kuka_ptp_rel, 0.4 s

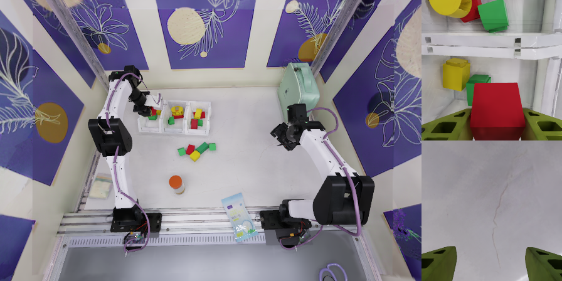R joints -1 78 57 -45 0 45, 317 -314 124, 41 -1 -91, -66 -69 -29, 50. L joints 2 134 132 -78 11 97, 497 288 125, 18 -17 -97, -98 7 -19, 31. Camera -112 -8 853, 51 0 -86, -2 -100 -1

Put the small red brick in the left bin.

R: GRIP(50.4)
L: PTP_REL {A1 0.13, A2 4.10, A3 -2.59, A4 2.83, A5 -0.06, A6 0.13}
L: GRIP(20.1)
